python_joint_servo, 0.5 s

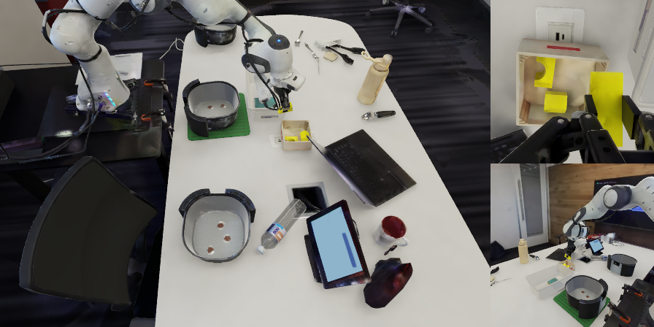R joints -10 51 -4 -87 17 145 -27, 726 -155 186, 17 7 -98, -2 100 7, 28. Camera 443 -1034 1120, 7 55 -83, 99 -13 0
arm.servo_j([-0.169, 0.884, -0.078, -1.519, 0.300, 2.536, -0.479])
arm.gripper.move(0.028)

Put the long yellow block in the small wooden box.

arm.servo_j([-0.174, 1.044, -0.104, -1.245, 0.293, 2.410, -0.363])
arm.gripper.move(0.000)
